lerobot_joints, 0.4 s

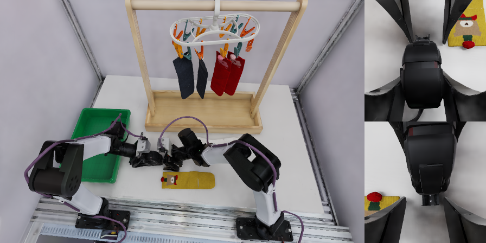R joints 46 118 57 19 -39 -28, 249 92 21, -5 86 -51, 100 4 -2, 53. L joints -5 93 39 -23 57 76, 251 158 48, 5 -85 -52, -100 -5 -2, 44. Camera -107 -13 889, 56 4 -83, 6 -100 -1
{"right_j1.pos": 46.4, "right_j2.pos": 117.7, "right_j3.pos": 57.3, "right_j4.pos": 18.6, "right_j5.pos": -38.6, "right_j6.pos": -27.6, "right_grip.pos": 61, "left_j1.pos": -5.2, "left_j2.pos": 93.0, "left_j3.pos": 39.0, "left_j4.pos": -23.4, "left_j5.pos": 56.9, "left_j6.pos": 75.9, "left_grip.pos": 51}

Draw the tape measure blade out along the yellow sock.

{"right_j1.pos": 46.4, "right_j2.pos": 117.7, "right_j3.pos": 57.3, "right_j4.pos": 18.6, "right_j5.pos": -38.6, "right_j6.pos": -27.6, "right_grip.pos": 62, "left_j1.pos": -5.0, "left_j2.pos": 94.4, "left_j3.pos": 37.9, "left_j4.pos": -23.0, "left_j5.pos": 57.0, "left_j6.pos": 75.4, "left_grip.pos": 0}
